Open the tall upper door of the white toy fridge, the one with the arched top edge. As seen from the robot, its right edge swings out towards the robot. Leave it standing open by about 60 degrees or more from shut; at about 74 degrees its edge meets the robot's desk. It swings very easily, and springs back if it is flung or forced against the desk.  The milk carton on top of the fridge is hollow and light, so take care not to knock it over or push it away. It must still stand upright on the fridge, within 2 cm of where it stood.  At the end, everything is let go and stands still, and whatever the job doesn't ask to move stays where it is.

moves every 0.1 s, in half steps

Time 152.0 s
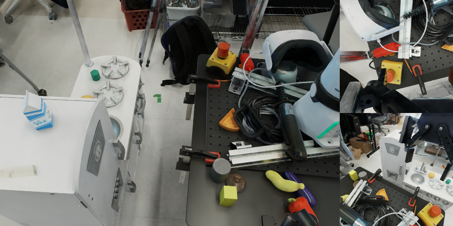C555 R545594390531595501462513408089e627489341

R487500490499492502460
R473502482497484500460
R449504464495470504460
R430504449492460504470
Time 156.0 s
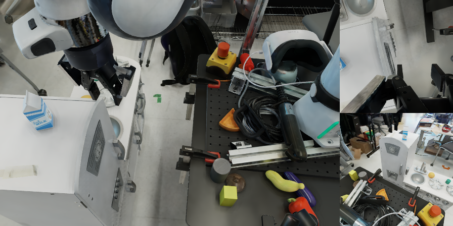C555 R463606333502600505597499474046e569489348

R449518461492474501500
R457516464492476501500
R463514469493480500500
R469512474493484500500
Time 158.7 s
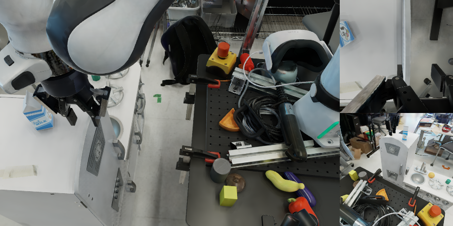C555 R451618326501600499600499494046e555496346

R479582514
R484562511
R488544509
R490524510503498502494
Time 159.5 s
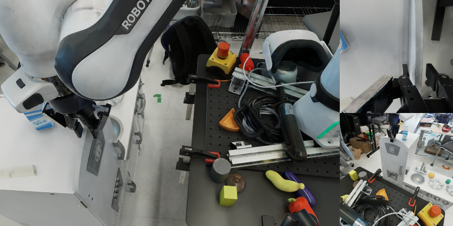C555 R449629326502600498600498494032e548501346

R494502511503498502469
R494502511503498502471
R494504511503498502481
R497504510503498502490
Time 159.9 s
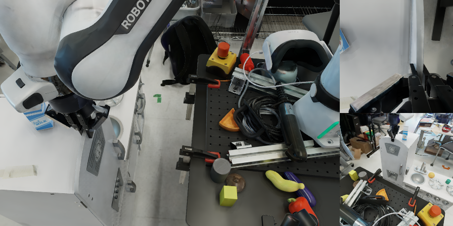C555 R449629326501600498600498494010e548501346

R497504510503498502490
R497504510503498502490
R497504510
R497504510
R497504510
R497504510
R503504510503504502490
R510504507503510502490
R524504505503520502490
R536504502503532502490
R554504496504544501490
R570504491504552501490
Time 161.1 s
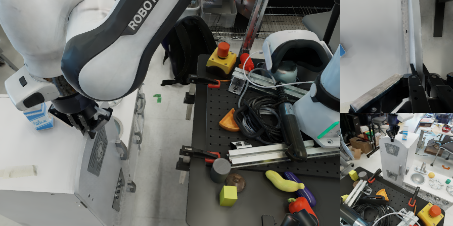C555 R451629326501600499598499482010e550500346

R581504483504558501490
R583504477503562500490
R583504470503564500490
R581504466502562501490
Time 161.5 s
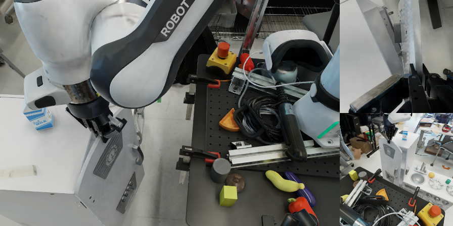C555 R459629324501600500591499459010e554497345

R579504459500562500490
R575504454500562500490
R572504449500562500490
R568504444499562502490
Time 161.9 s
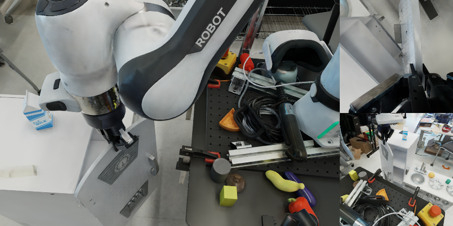C555 R468629318501600501573500432010e559494343

R563504440499562502490
R556504440499558502490
R546504450499544502490
R540504455499536502490
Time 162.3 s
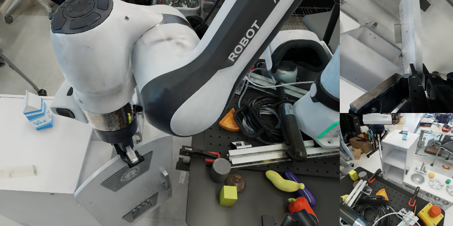C555 R473629311501600501554500416010e562493341

R533504460499532502490
R531504463499530502490
R528504466499526502490
R525504471499522502490
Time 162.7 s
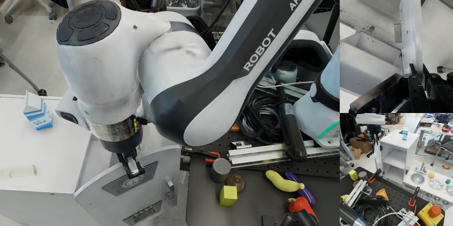C555 R475629307500600500542500409010e563492340

R523504473500520500490
R522504474500520500490
R522504474500520500490
R520504477500516500490
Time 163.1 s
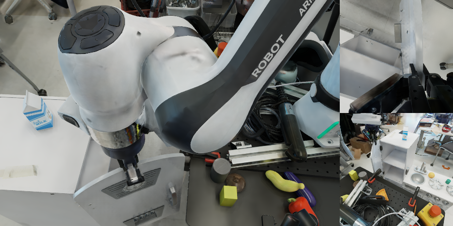C555 R476629304500600500534500406010e564492339

R518504483500512500490
R517504488500508500490
R516504492
R516504492
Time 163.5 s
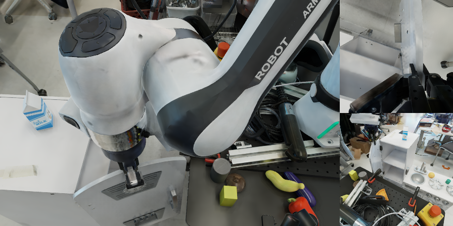C555 R477629303500600500532500405010e564492338

R516504492
R515504494
R515504497
R514504498
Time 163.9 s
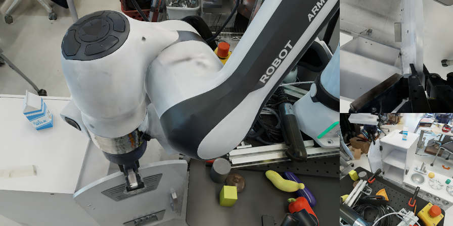C555 R477629302499600500530500405010e564492338

R514504501
R513504503
R512504504
R512504504
R512504504
R512504504
R512504504
R512504504
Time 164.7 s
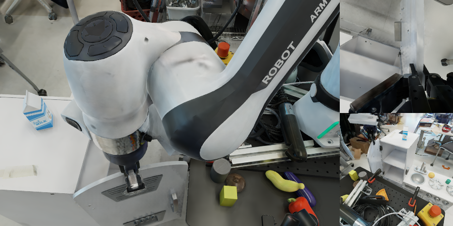C555 R477629301499600500530500405010e564492338

R512502504500500497540
R512502504500500497540
R512498504500500497540
R494484501500500500540
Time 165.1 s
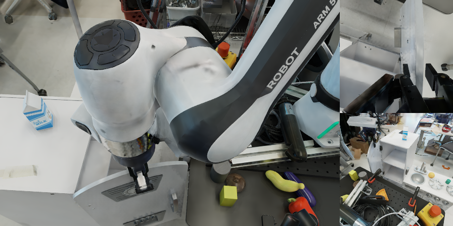C555 R481632302502600501530500405034e565492338

R481454498498500503540
R478430499498500503540
R478392499498500503540
R481362498499500502532
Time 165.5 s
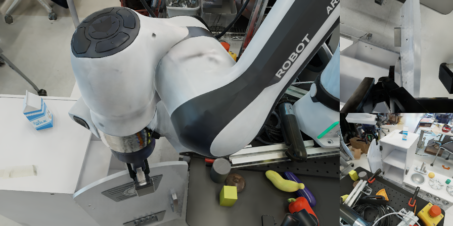C555 R481626302501600501530500405071e568490339

R480352497499500502523
R481352498498500503514
R481382498
R483410499
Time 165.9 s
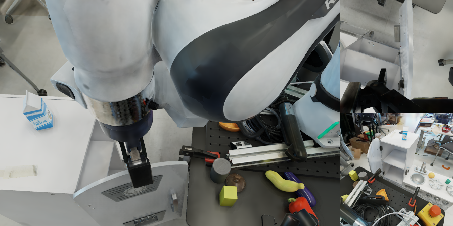C555 R481609302500600501529500404089e577487342

R483442499
R480462500
R478472499
R477476497
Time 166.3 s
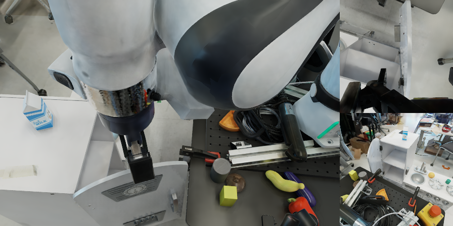C555 R481606302500600500529500404089e580486343

R477476497
R477476497
R478478499
R483484499
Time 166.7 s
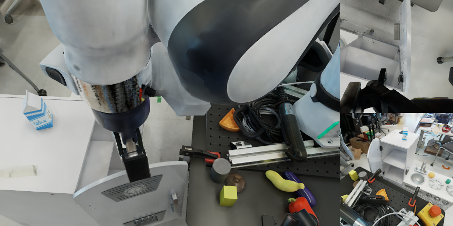C555 R479604302500600500530500405089e580486343

R489494502
R494502501
R497506500
R500506500
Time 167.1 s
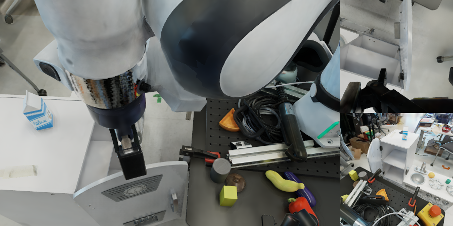C555 R478603302500600500530500405089e579486343

R500506500
hold
hold
hold
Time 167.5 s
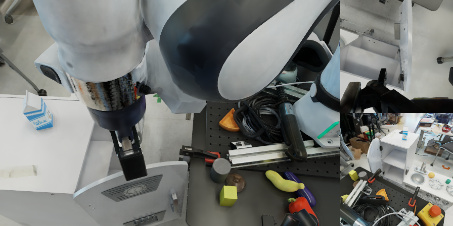C555 R479603302500600500530500405089e579486343

hold
hold
hold
hold
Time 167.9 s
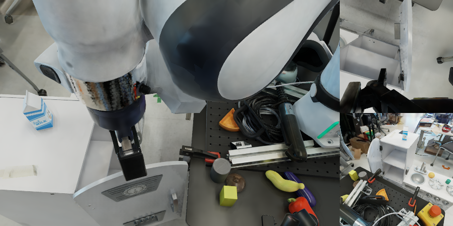C555 R479603302500600500530500405089e579486343

hold
hold
hold
hold
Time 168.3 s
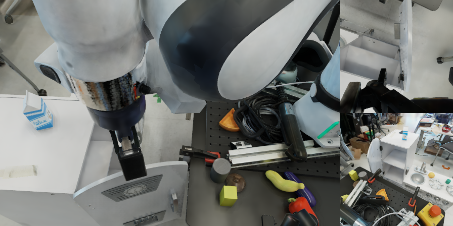C555 R479603302500600500530500405089e579486343

hold
hold
hold
hold
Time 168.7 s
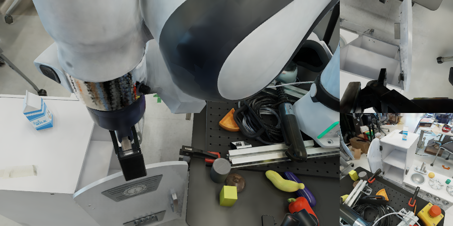C555 R478603302500600500530500405089e579486343

done
